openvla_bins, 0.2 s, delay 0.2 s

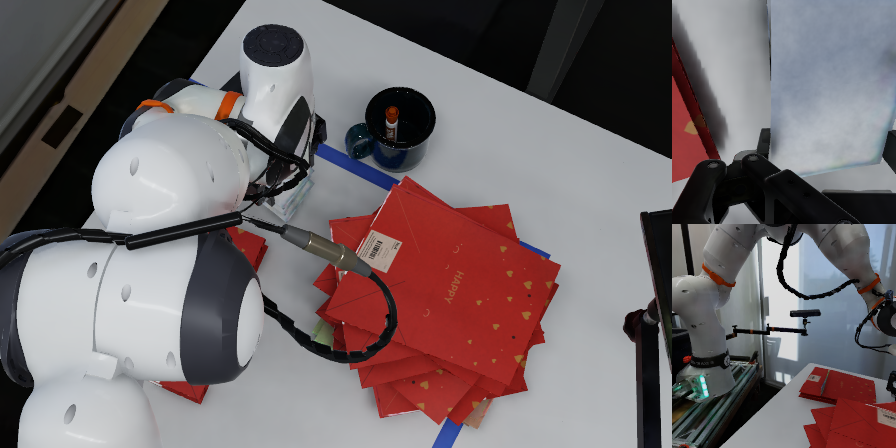R -71 -63 1347, 0 41 91, 66 -68 31, 82. Camera 1251, 0 -40 -91

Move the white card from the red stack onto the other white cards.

128 130 131 128 128 128 119
